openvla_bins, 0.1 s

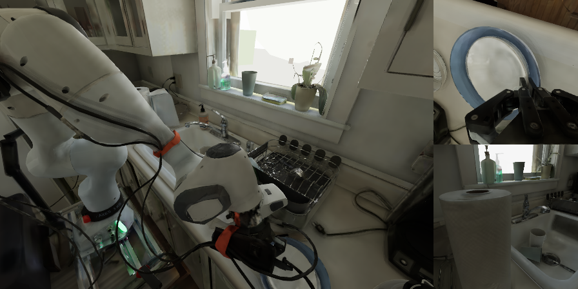R 137 302 469, 37 85 37, -78 7 62, 4. Camera 576, -1 -84 -54

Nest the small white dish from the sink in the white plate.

128 128 128 128 128 128 0
